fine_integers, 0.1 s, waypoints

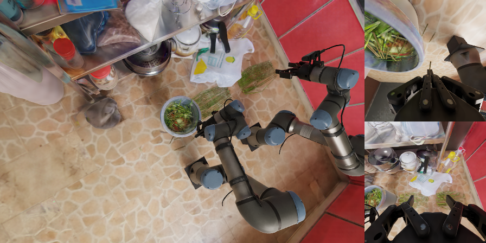R 374 -316 582, 51 0 -86, -2 -100 -1, 88. L 253 192 314, -18 66 -73, -96 -27 0, 2. Camera 415 509 1404, -4 -25 -97, -47 -85 24
37372,-31550,58194,-30254,351,-8321,8758,25325,19182,31436,-20481,15532,8070,247

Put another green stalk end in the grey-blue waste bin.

37373,-31552,58193,-30254,352,-8321,8760,29653,19004,32219,-20479,15530,8071,196
